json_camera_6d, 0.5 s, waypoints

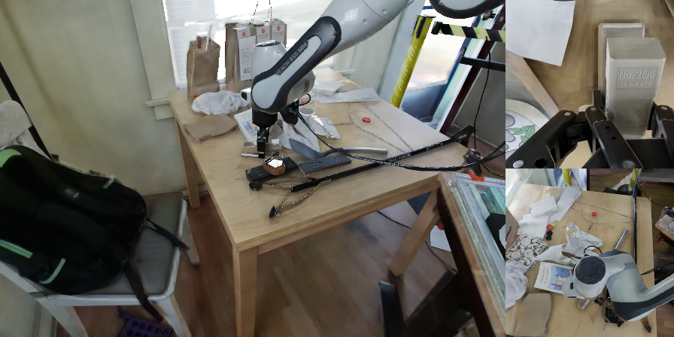R 33 -57 945, -1 77 64, -13 63 -76, 39. Camera 571, 2 -77 -63
{"arm": {"position": [0.033, -0.057, 0.945], "rotation": [0.991, 0.096, -0.095, -0.134, 0.634, -0.762], "gripper": 0.039}}

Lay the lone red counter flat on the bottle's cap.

{"arm": {"position": [0.035, -0.057, 0.945], "rotation": [0.991, 0.095, -0.096, -0.134, 0.631, -0.764], "gripper": 0.058}}
